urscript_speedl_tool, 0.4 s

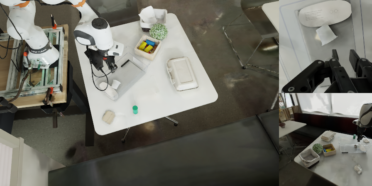R -179 1059 690, 3 100 -5, -56 6 82, 27. Camera 1200, -2 89 45, 100 2 0

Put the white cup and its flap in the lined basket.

speedl(in_tool([0.011, -0.021, 0.025, -0.10, -0.03, 0.68]), a=5)
rq_move(127)
